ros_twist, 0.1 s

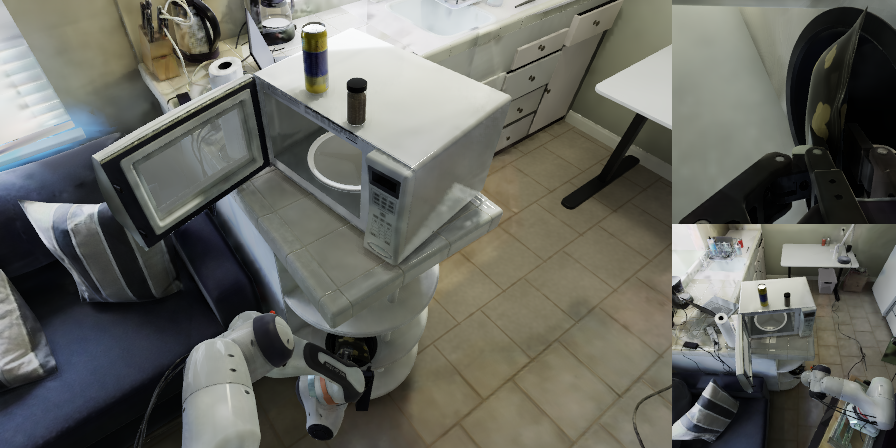R 556 -191 -482, 83 -28 -48, -46 15 -88, 19. Camera -57 -133 864, 66 -2 -75, -3 -100 -1

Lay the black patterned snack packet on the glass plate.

twist: {linear: {x: -0.028, y: -0.001, z: 0.131}, angular: {x: -0.01, y: -0.30, z: 0.02}}
gripper: {position: 0.018}
